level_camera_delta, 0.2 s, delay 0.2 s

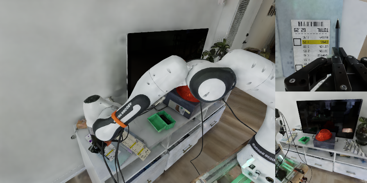R -161 681 447, 5 100 -7, -60 -3 -80, 7. Camera 731, 3 53 85, 100 -5 0

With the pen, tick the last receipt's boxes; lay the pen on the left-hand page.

R532464543523501524493
